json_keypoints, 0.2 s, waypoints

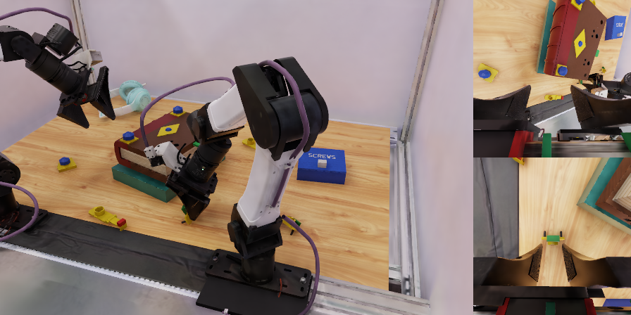R 127 -117 36, -8 50 -86, 99 16 1, 44. L 212 160 184, 53 -37 -76, -6 -91 41, 89. Camera -556 -440 623, 81 26 -52, 30 -95 0
{"right": {"points": [136.4, -176.6, 139.4, 95.7, -122.3, 35.3, 158.6, -111.8, 35.8]}, "left": {"points": [149.1, 204.8, 275.8, 209.2, 110.2, 206.3, 215.4, 209.6, 161.9]}}

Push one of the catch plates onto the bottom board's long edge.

{"right": {"points": [136.1, -174.0, 130.7, 96.4, -118.2, 27.1, 159.4, -108.1, 28.1]}, "left": {"points": [149.2, 204.8, 275.9, 209.2, 109.9, 206.6, 215.5, 209.9, 161.9]}}
